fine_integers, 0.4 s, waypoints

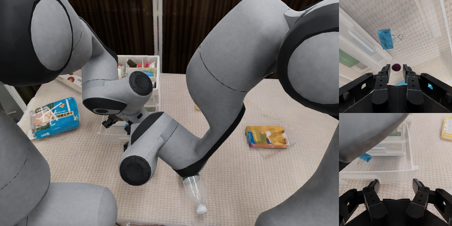R 325 126 82, 67 6 -74, 8 -100 0, 65. L 411 267 93, 26 44 -86, -85 52 1, 26. Camera -110 19 793, 63 4 -77, 7 -100 0
32520,12594,8185,-28990,-1173,-11146,6485,41066,26657,9284,-12986,23103,3656,2648

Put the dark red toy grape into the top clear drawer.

32569,12581,8181,-28988,-1151,-11145,2512,41051,26856,9284,-13005,23104,3669,0
